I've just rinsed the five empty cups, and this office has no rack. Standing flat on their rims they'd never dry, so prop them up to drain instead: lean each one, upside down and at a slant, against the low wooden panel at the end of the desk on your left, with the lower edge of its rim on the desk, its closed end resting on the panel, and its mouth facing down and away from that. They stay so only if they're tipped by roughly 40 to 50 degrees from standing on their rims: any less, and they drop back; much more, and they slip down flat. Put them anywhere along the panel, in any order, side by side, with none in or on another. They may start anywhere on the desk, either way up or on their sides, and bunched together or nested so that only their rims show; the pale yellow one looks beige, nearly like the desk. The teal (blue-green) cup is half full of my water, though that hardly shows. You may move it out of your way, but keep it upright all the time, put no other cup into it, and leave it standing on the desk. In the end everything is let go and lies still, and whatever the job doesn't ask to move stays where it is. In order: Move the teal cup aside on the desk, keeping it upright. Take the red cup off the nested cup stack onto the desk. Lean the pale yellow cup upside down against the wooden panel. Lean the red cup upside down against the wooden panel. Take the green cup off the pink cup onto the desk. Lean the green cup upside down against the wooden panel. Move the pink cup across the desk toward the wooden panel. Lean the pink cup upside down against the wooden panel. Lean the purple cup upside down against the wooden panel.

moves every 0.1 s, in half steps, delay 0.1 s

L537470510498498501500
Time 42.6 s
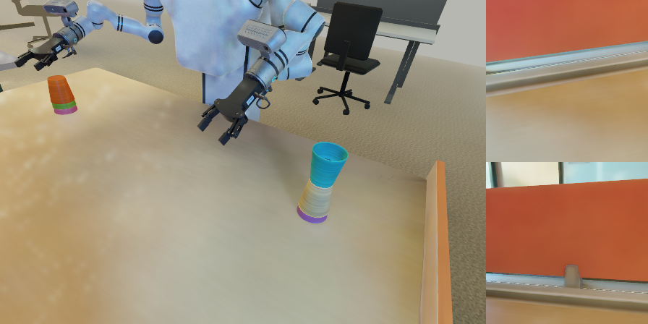C536 R349577456475527407404502527064e416567554 L489578377442560444430499572064e540564461

L571440520497496502500
L581446518496494500500
L570466518496494500500
L568474519497494502500
L545484512
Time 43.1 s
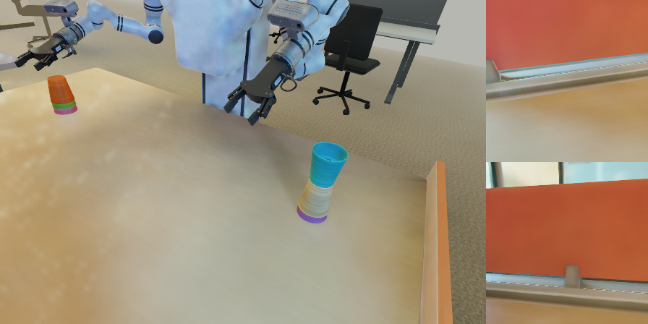C536 R349577456475527407404502527064e416567554 L505567382443556440428499569064e548562462

L548494513498496501500
L561496519497494502500
L574500521497492502500
L546500514
L547506516499494503500
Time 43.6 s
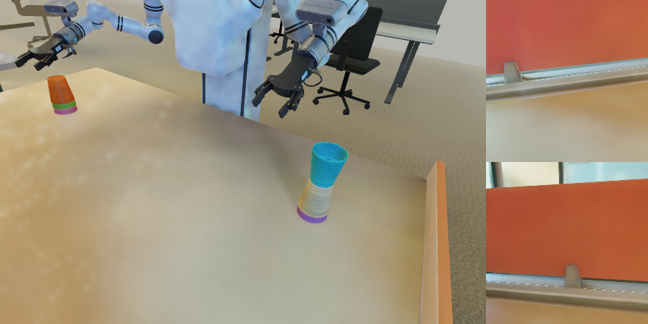C536 R349577456475527407404502527064e416567554 L520565386445554436424500566064e554561470

L560506517495494503500
L574512521496492505500
L546508514498494504500
L546510514499494503500
L557514517498494504500
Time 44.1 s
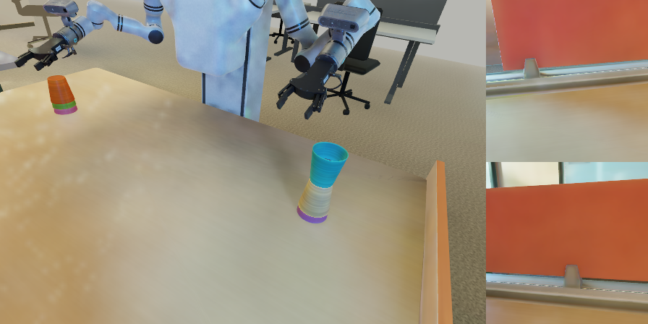C536 R349577456475527407404502527064e416567554 L533566390446550432422501563064e556561478

L571520520496490505500
L544514515498494504500
L542520514498494504500
L552528515495494503500
L563538518497490507500
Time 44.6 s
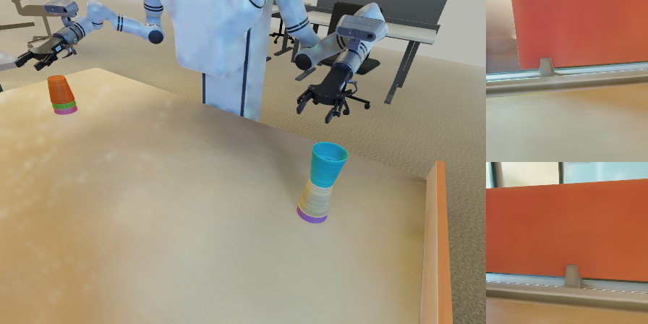C536 R349577456475527407404502527064e416567554 L546571393448546428419502559064e556561483

L541524513499494505500
L537530510498494504500
L542540512495492503500
L547548516496490505500
L534534510498494504500
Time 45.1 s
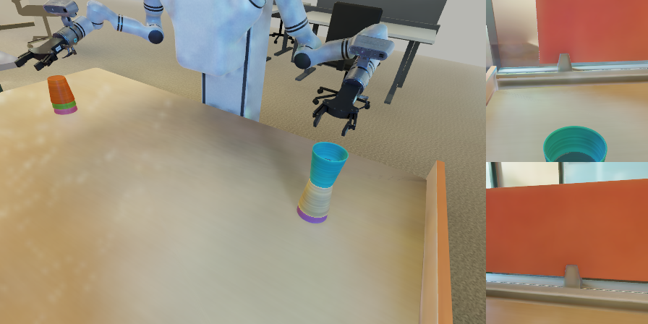C536 R349577456475527407404502527064e416567554 L559582397452541423415501553064e556561487

L522530501499496503500
L516532495498496501500
L513530494
L509526495499498503500
L505514497
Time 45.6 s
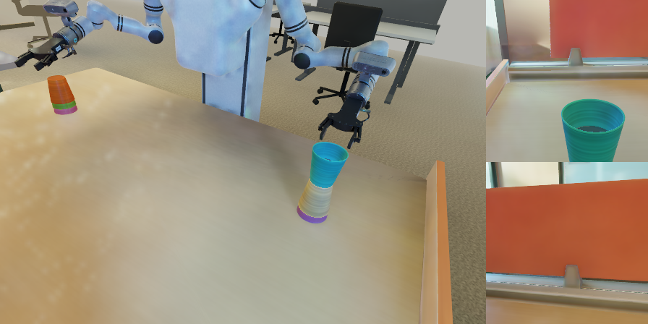C536 R349577456475527407404502527064e416567554 L563589397453539421414500551064e555561487

L500510493
L497510490
L494510490
L494510490
L495512491
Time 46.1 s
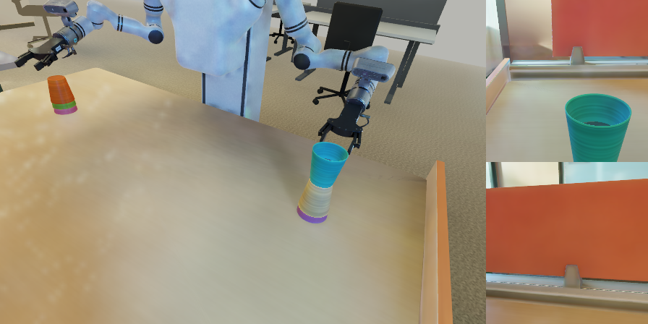C536 R349577456475527407404502527064e416567554 L563591395454539421414500550064e555561485

L495512491
L494508494
L496504498
hold
hold
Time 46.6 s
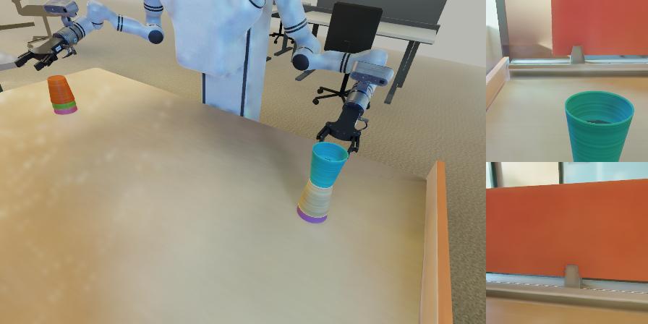C536 R349577456475527407404502527064e416567554 L562593394454539421414500550064e554562484

hold
L489522478
L479542459
L479538461
L478524460
L475518452
L480510468
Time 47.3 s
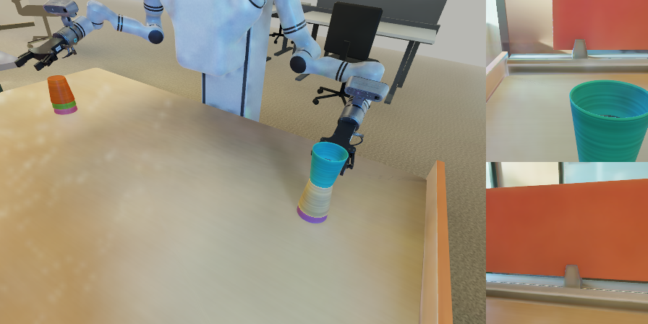C536 R349577456475527407404502527064e416567554 L557601383454539421414500550064e552563479

L483504473
L484500470
L484498477
L492500486
L494502490
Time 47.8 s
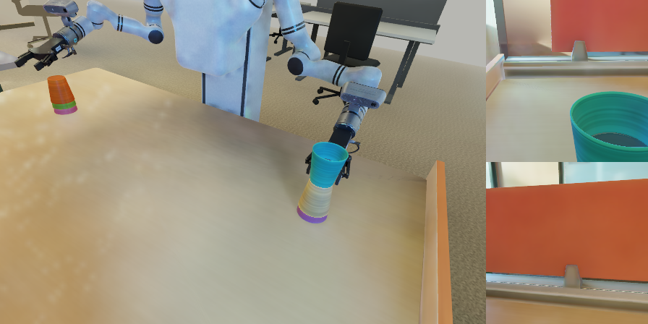C536 R349577456475527407404502527064e416567554 L554601377454539421414500550064e550564475

L495500491500498500486
L498500497500498500486
L498500501500500500490
L498500501500500500490
L500500500500500500490
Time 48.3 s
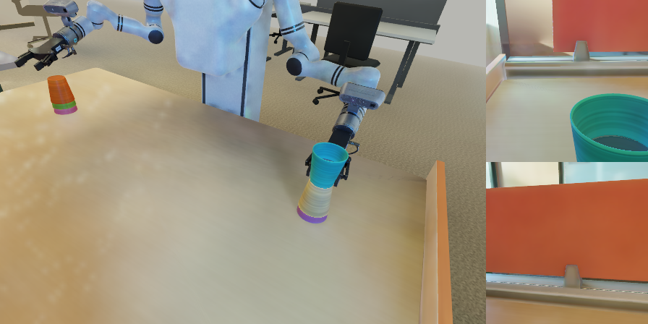C536 R349577456475527407404502527064e416567554 L553601376454539420413500550061e550564475

L500492500
L500484500
L500472500
L501464502
L501478502
L501494502
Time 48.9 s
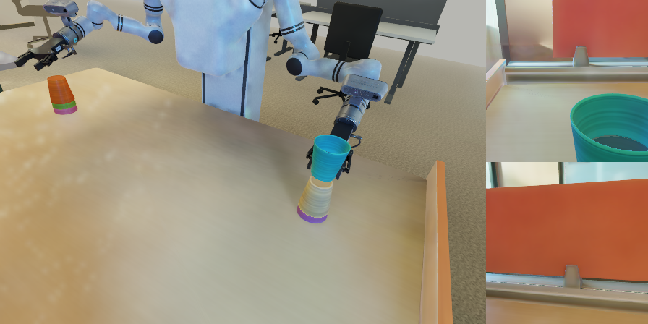C536 R349577456475527407404502527064e416567554 L553595376454539420413500550061e549564475

hold
hold
L473494491500504500490
L445490479500506500490
L429486473498508501490
L453490484
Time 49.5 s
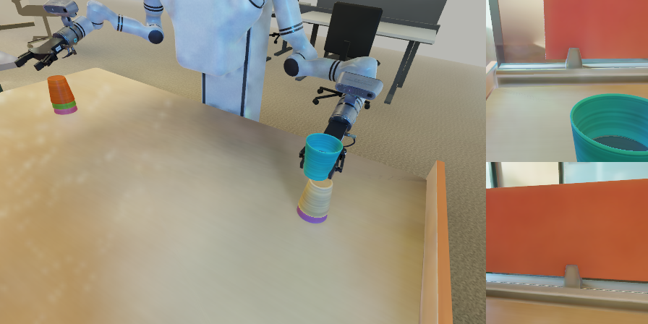C536 R349577456475527407404502527064e416567554 L544594373451540422415500553061e547565474

L455502483498504501490
L444512478500504500490
L428514474500508500490
L455506483
L457512484498504501490
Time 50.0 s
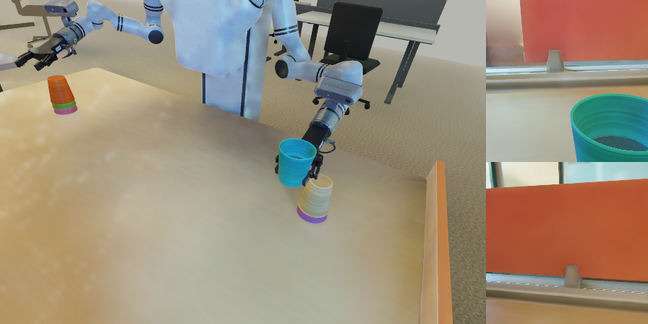C536 R349577456475527407404502527064e416567554 L531596369448540425418500557061e541567472

L447520478497504499490e486504497
L430526477498508501490e485502495
L457514484
L464520482498504501490
L453532480498506501490
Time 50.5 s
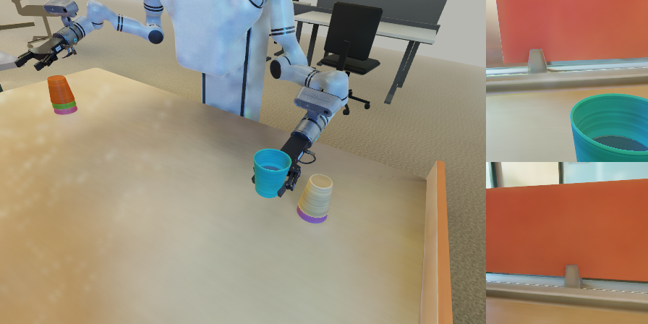C536 R349577456475527407404502527064e416567554 L520601365445539426420501560061e538567470

L439538481501506502490
L460522485
L472534489498504501490
L477550489e507494481
L476548487499502503490e508494479
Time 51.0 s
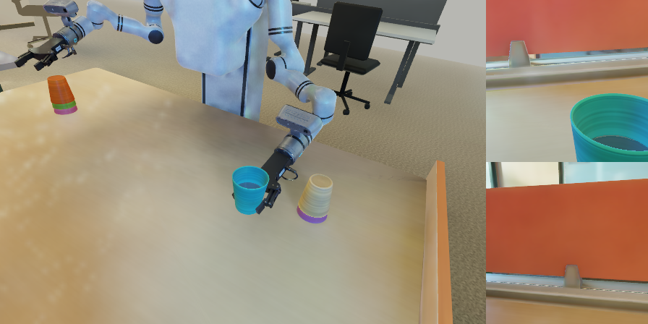C536 R349577456475527407404502527064e416567554 L509614362441539429423501564061e535567466

L488520488
L498516492
L501522495
L502526496
L503516493
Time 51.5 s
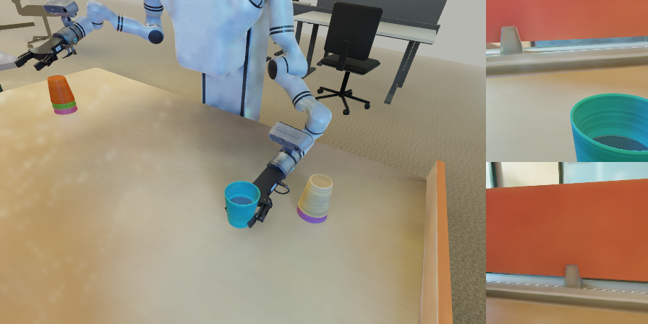C536 R349577456475527407404502527064e416567554 L507622361441539429424501565061e536566462

L503512493
L501510495
L501508495
L503506493
L503506493
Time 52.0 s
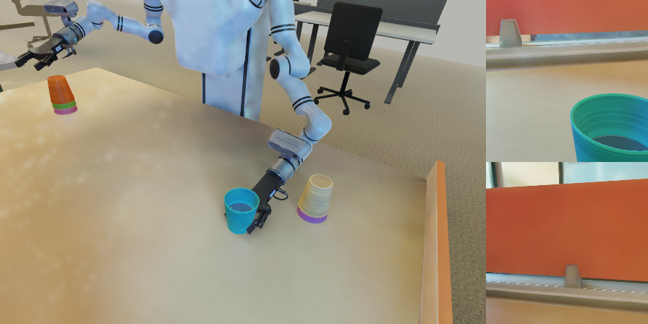C536 R349577456475527407404502527064e416567554 L507626361441538429424500565061e537564458

L503506493
L501504495
L501498495
hold
hold
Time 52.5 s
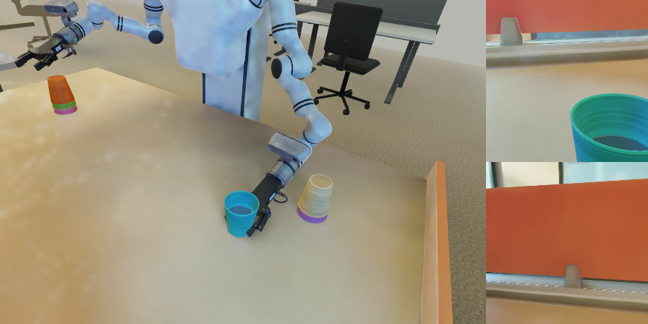C536 R349577456475527407404502527064e416567554 L507627360441538429423500564061e537563456

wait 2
R500496512505494516500 L502498499500500500514
R499492522510490529500
R498492527513490532500 L515500517
R498490527512488535500e485482549 L531500535
R500492526510490531500e485478552 L539498553496502493500
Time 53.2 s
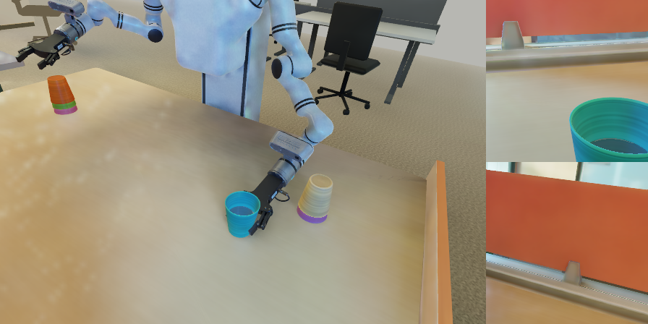C536 R350575460477528407404477517064e415566558 L510625363441537429423501564063e538564460

R496494528510492529500 L539490560491506485500
R498496520508494521500 L528494551493504488500
R498494520509492523500 L524488546488506484500
R500492526512488530500 L522474548480510475500
R499494529511488533500 L526474550478512471500
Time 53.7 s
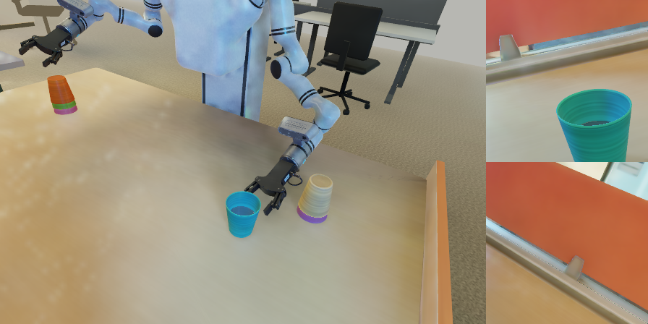C536 R349573466477530408412452506064e413562566 L518619374442537427429523567063e538567473

R499496529511488533500 L524478551479512473500
R499500529511488533500e496484528 L523478545479510473500
R499500529511488533500e498484527 L521480539479510473500e510496550
R498502532512488530500 L520484532479510473500e515494544
R498504532512486530500 L528486527478508471500
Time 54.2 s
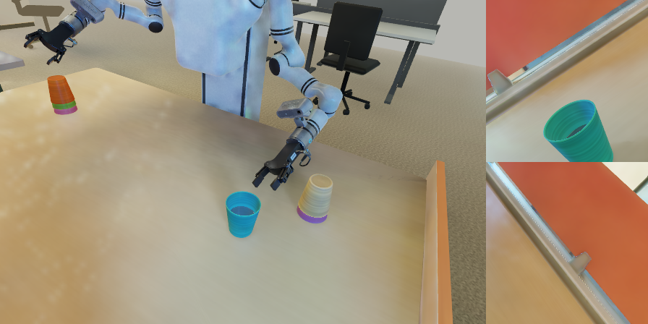C536 R349572473478532408432427491064e413559572 L523613384444536426447554566063e538568485

R500504531513486532500 L525488522478508471500
R499504529510488531500 L518490522481510472500
R499502529510488531500 L520488521481508472500
R500504531512488530500 L521488520479508473500
R500504531511486533500 L519490519479510473500e516490530
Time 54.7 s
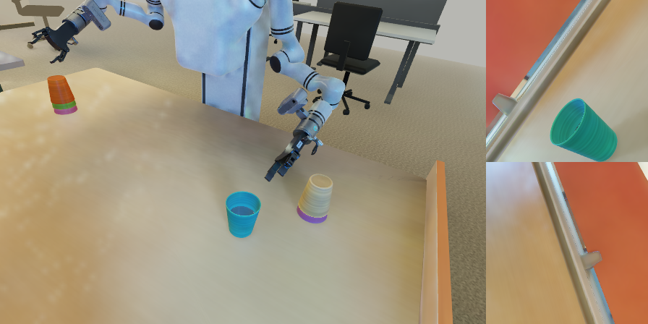C536 R349573480479535409460412476064e413557575 L528610389447535423471578556063e540567491

R500504531511486533500 L520488518479510473500e520488532
R499504529510486531500 L526488519480508470500
R501504528510486531500 L526490519480508470500
R501504528510486531500 L520490521478510471500
R501506528510486531500 L520488521479508473500
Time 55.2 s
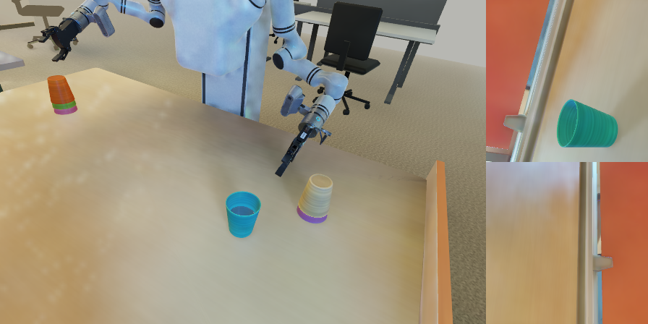C536 R349574487480537409494407464064e414556577 L534606393449533421501592538063e542565496

R499506529510486531500 L520490518479508473500e516488526
R501506528509486530500 L520488518479508473500e520486525
R500506526509486530500 L529490517482506471500
R500506526510484531500 L527490514481508469500
R499506529510484531500 L523488511480508470500
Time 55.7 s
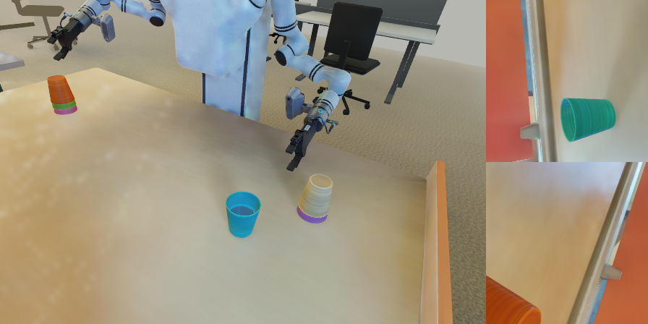C536 R349575494481539410527414457064e414554579 L538603397451531419529594518063e544563501

R501506528510486531500 L526490512480508470500
R501506528510486531500 L526490512481508469500e517488516
R500506526510484531500 L527490509481508469500e519486516
R500506526510484531500 L530490510481506469500
R500506526510484531500 L528490511482506471500
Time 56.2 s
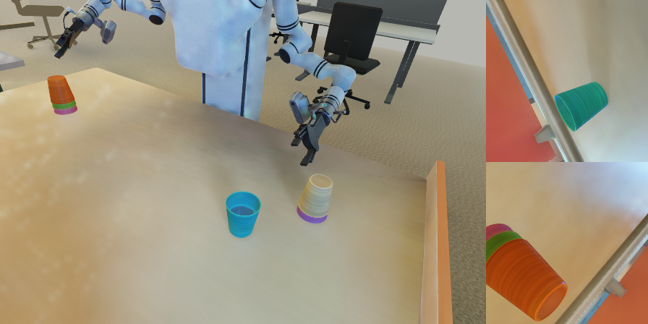C536 R348577500482541411556429456064e414553580 L544600399453529417553585499063e547561502

R501508528509484530500 L526490512481508469500
R500510526509484530500 L526490512481508469500
R501512525509484530500 L525490510480506470500
R501514525510484531500 L526492508480506470500
R500514526510484531500 L526494505482508471500e521488504
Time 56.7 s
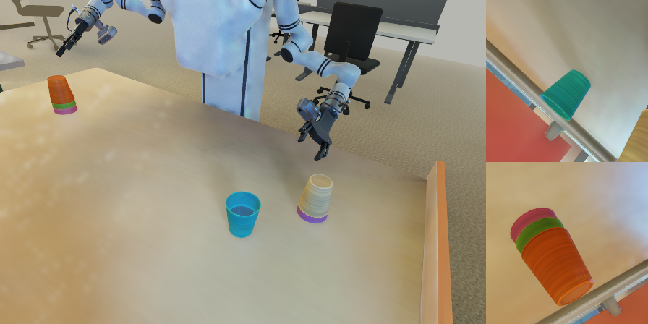C536 R348579507483544412582457463064e414552581 L551598402455527415577561479063e549560503

R498516524509484530500 L525494503481508469500e524488502
R498516524509484530500 L530498503483506468500
R500516523509482530500 L528500499484506470500
R500516523509482530500 L528500497481506469500
R500516523507482531500 L526500493481506469500
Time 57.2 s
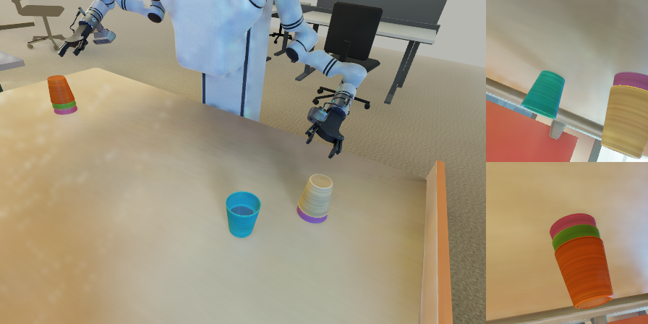C536 R348584513484546413596486476064e413552581 L558597402457525413589530465063e553559501

R498522508506486525500 L525500494481506469500
R495530491505492516500 L525498494481506469500
R496526482502496508500 L518506487485506476500
R498520482 L507510481490504483500
R499512487 L500506484494502490500
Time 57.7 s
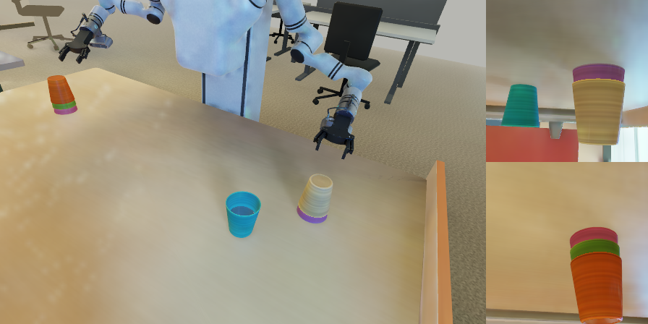C536 R348589513485547413598500482064e412553580 L563598400459523412591504458063e555559497

R499510491 L499508487
R499508494 L498510489
R499506494 L497510490
R499506494 L497510490
R500504496 L495510491
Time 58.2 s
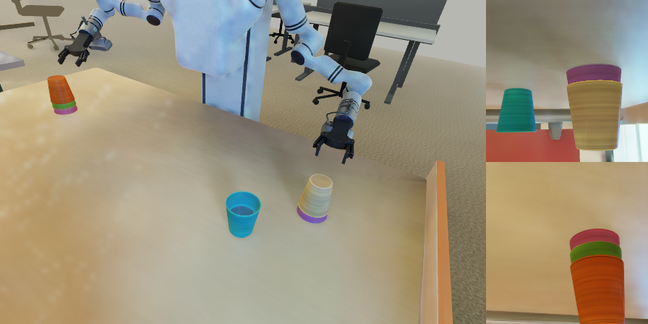C536 R347591511484547413598500482064e412554578 L563600397459522411591500458063e556560494

L495510491
L496508493
L498506497
hold
hold
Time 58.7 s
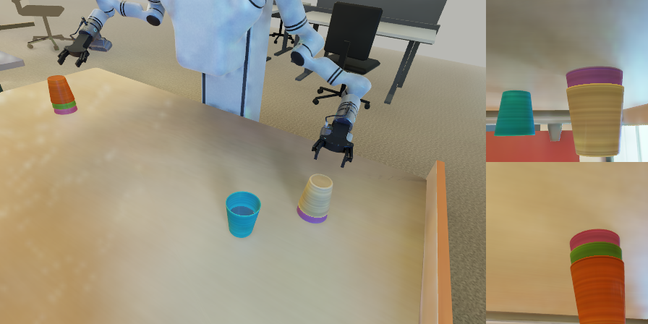C536 R347591511484547413598500482064e412555577 L562601395459522411591500458063e555560492

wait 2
R492516475 L487512475
R486530450 L474522450
R490528450 L473520451
R491526454 L476516454
R488530449 L476516449
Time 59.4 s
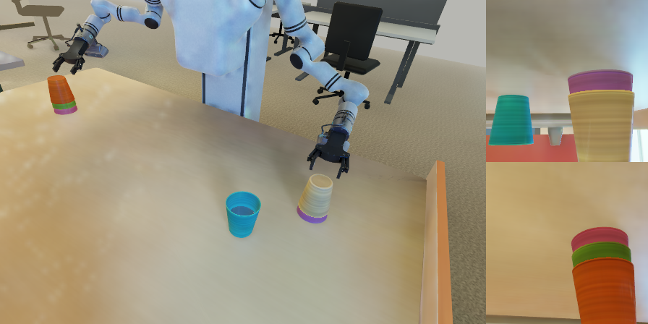C536 R345597501484547413598500482064e410557573 L558605386459522411591500458063e554562486

R490526450 L474514450
R492522456 L477512455
R494514471 L486506469
R497508480 L490502480
R498504492500500500487 L498502492500500500487
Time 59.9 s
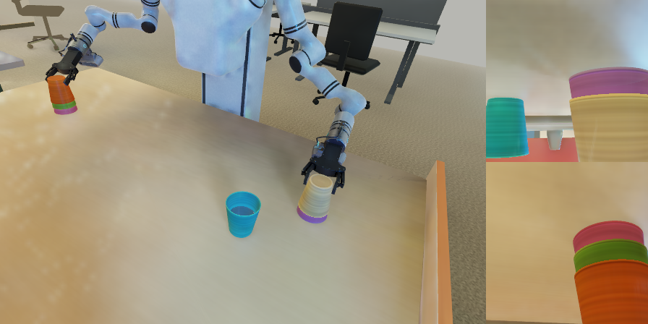C536 R343602492484547413598500482064e408560568 L553608377459522411591500458063e553563480

R501502497500500500487 L499502498500502500487
R500500500500500500491 L500502500500500500492
R501500502500500500493 L500500500500500500492
R501500502500500500493 L501502502502500499492
R501500502500500500493
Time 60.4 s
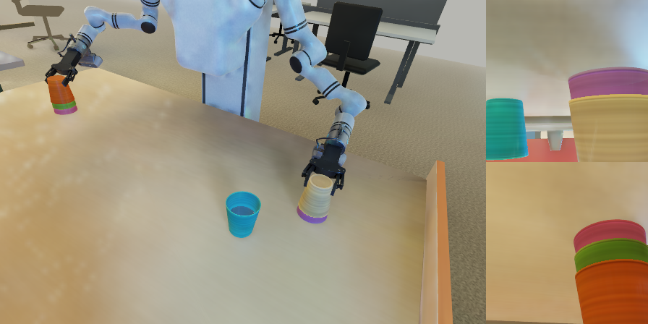C536 R343602491485547413598500483060e408560568 L553608376458522412590500457059e553562480

R501484502 L501484502
R498466501 L500466500
R499432503 L501432502
R498404504 L500410504
R502398518 L510404517
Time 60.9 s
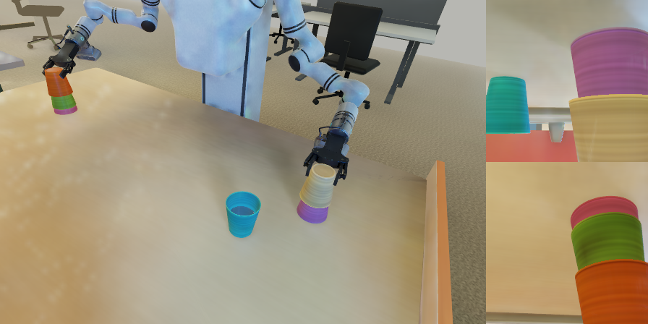C536 R343590491485547413598499482060e407558571 L552594376458522412590501457059e554562486

R504406533 L517412532
R502448527 L515452524
R501486509 L505488509
hold
hold
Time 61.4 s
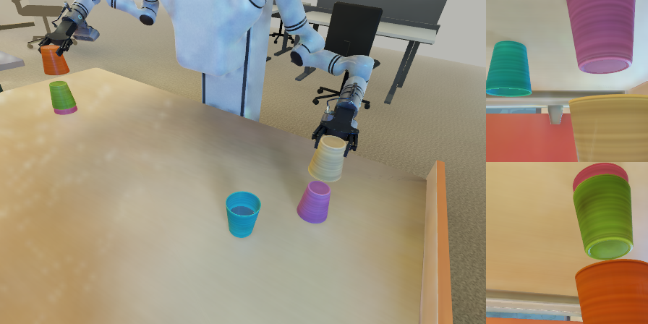C536 R343578495484547413598500482060e406554576 L554583380459523412590500457059e555560493

hold
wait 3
R517484482507496500490 L512498493508494505490
R534468463515492502490 L524494485516488507490
R538460455519488505490 L531488481518486503490
R522474470512492504490 L520492488512492500490
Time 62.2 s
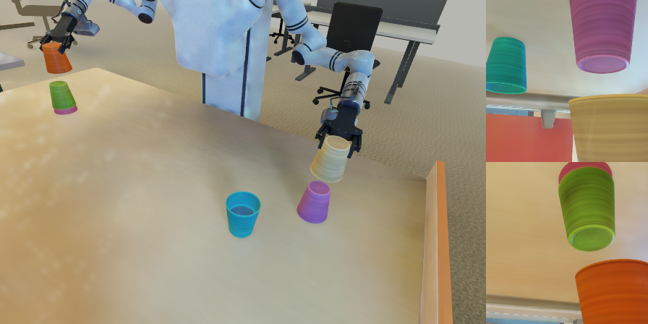C536 R349573489488554417599500486059e402551577 L558582377464529412593509465059e558558493

R522474470512492504490 L520496488512492500490
R533470461515492502490 L526500484516488504490
R538458451518486506490 L531494481515486502490
R523474469512492504490 L520496488510492501490
R525476468511490507490 L520500488510492501490
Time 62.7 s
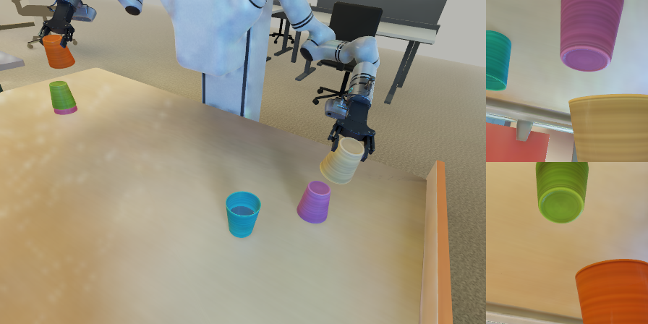C536 R357565480493564423600503494059e389544575 L563581374471539413596515475059e563555492

R539476460515490502490 L526506484516486504490
R545466451515486505490 L528502481515484502490
R526478470510490505490 L517498485509492499490
R530486468508490505490 L517502485509490499490
R545492459510490501490 L522506482514484503490
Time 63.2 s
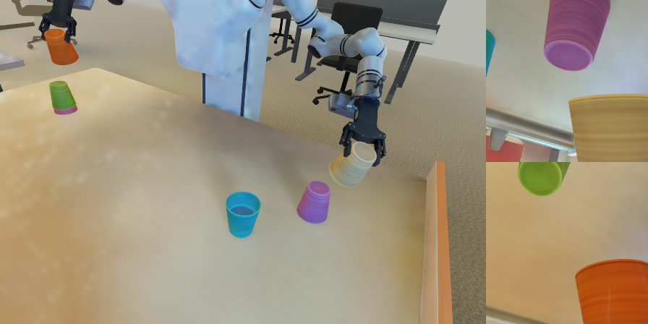C536 R366561472498572431600504501059e376535568 L569583371480549415597522490059e568551489

R554488451511486503490 L525504480513484502490
R531488467507490503490 L517500485507492500490
R532494469504490502490 L515504486507490500490
R548506464506490499490 L521510485512482504490
R559506455504486500490 L524508481513482502490
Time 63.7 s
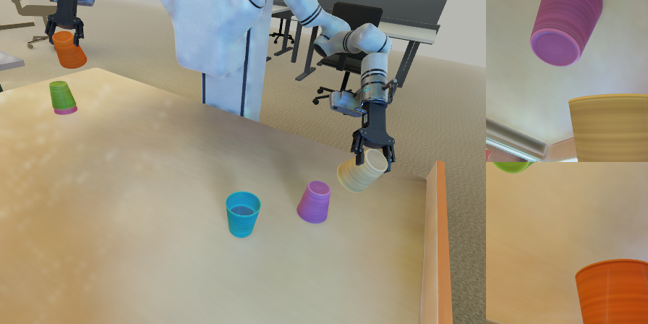C536 R379561462505578437599502511059e368530556 L575585367490557419596527507059e571549484

R537500468503490501490 L514502484507490500490
R538502470503490501490 L514506484507490500490
R550508463504490500490 L521512485511482503490
R561508454503488498490 L524510481510480501490
R539502467502490499490 L515506486506488499490
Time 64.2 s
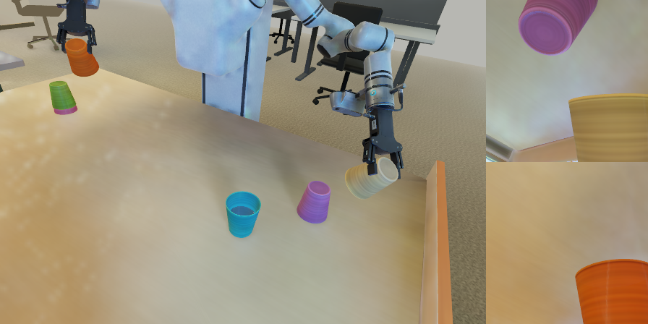C536 R389564455510580441598501519059e365528543 L580587364499564423594528522059e572548478

R541506471501490497490 L513510487507488500490
R551512464501490497490 L519514486508482502490
R564512459501488497490 L522514482508480502490
R542504470499490498490 L513508487505486501490
R543506471495490496490 L511508487504486500490
